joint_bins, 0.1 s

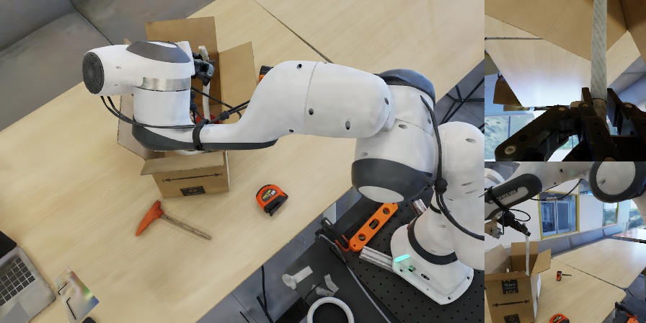R joints 47 31 -16 -70 -39 81 117, 616 207 451, 15 -75 -65, 99 13 9, 17. Camera 58 554 1228, 35 -28 -89, -64 -77 -1

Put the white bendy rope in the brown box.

128 129 128 124 128 132 131 1
